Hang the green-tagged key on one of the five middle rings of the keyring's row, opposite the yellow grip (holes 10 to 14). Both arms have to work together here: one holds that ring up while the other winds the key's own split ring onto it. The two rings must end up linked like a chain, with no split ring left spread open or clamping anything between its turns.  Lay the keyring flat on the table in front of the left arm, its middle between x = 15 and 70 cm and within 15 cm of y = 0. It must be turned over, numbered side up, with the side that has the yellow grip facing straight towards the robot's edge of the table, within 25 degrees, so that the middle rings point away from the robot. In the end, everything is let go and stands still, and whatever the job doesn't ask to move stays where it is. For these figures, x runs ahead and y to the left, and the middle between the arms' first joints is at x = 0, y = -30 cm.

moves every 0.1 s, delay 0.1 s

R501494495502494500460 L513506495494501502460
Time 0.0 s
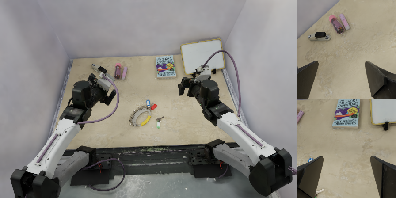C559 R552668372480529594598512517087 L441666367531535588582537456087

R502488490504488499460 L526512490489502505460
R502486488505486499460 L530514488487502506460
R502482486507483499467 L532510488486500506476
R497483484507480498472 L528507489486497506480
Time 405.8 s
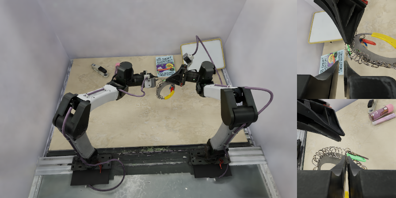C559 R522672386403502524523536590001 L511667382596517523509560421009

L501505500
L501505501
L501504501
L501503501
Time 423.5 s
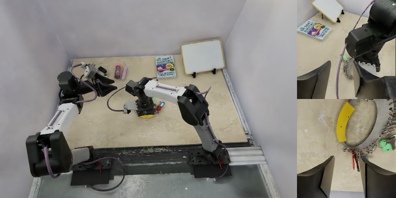C559 R499708358501600499473501596045 L457656364591502541541487410040

R498498500
R498498500
R498498500
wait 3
R497506498500500501493
R496512495500499501493
R495516494500499501495
R497516494
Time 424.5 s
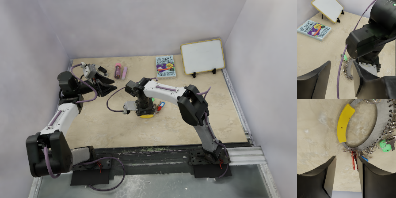C559 R497709357500600500472500596038 L457656364591502541541487410040

R499517493
R500517494
R501519493499500499500
R500519493
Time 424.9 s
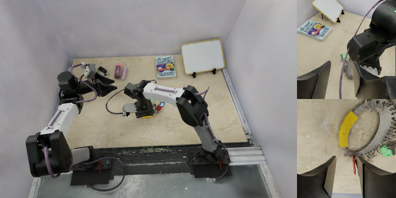C559 R497711356500600500471500596038 L457656364591502541541487410040

R500519493
R500520494
R502519494
R503517495
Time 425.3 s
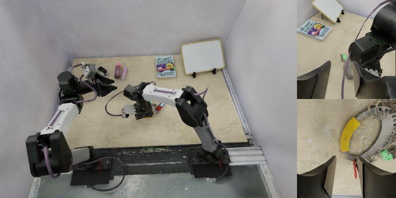C559 R495712355499600500469499595038 L457656364591502541541487410040

R505516495498501498500
R505515495498502498500
R505515495498502498500
R505514495498502498500
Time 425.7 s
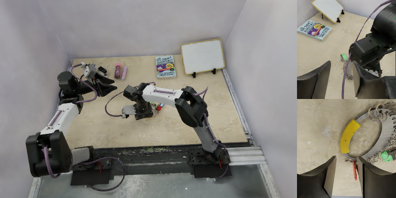C559 R495713355499600501469499595038 L457656364591502541541487410040

R505512496498501498500
R503509498
R501506499
R500503500
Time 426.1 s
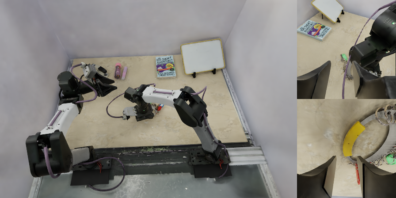C559 R496716354501600499470501595038 L457656364591502541541487410040

hold
hold
R501502500
R501505500
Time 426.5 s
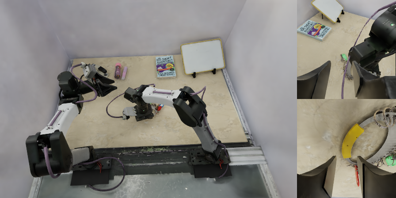C559 R496717354500600500470500595038 L457656364591502541541487410040

R501508500
R501510500
R500511500
R499510501
